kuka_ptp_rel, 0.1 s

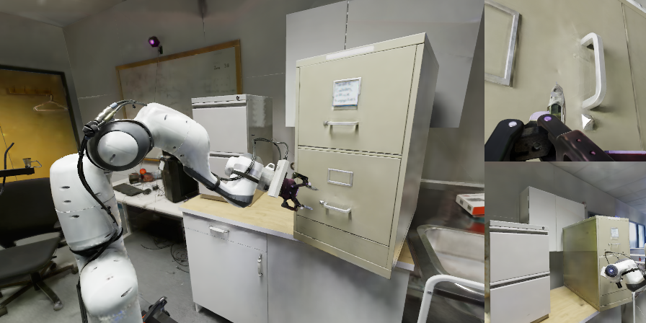R joints -18 -2 -7 -124 -96 144 -3, 575 -377 254, 41 -82 -39, -55 11 -83, 73. Camera -188 -546 590, 82 53 -23, 54 -84 -4

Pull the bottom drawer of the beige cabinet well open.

PTP_REL {A1 -0.41, A2 1.10, A3 -0.34, A4 0.92, A5 -0.67, A6 0.68, A7 0.50}
GRIP(65.5)
